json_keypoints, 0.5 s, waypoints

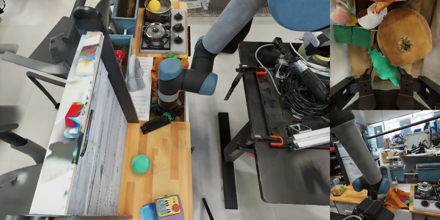R 618 75 54, 1 17 -99, -100 -5 -2, 39. Camera 600 450 886, 3 -44 -90, -100 -7 0
{"arm": {"points": [616.6, 55.0, 172.5, 647.2, 76.5, 54.7, 587.9, 73.6, 53.7]}}

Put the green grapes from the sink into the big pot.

{"arm": {"points": [618.1, 24.3, 313.7, 629.2, 45.3, 195.7, 609.2, 44.7, 195.4]}}
